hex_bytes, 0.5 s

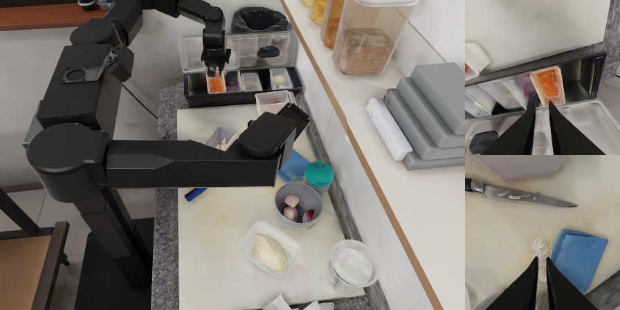R 115 819 680, -21 96 17, 59 -1 81, 11. L -57 742 1040, 2 98 17, -99 0 15, 19. Camera 922, 0 77 64, 100 0 0

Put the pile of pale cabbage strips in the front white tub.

7FC8017FC800800800F47800800800800800800CD9
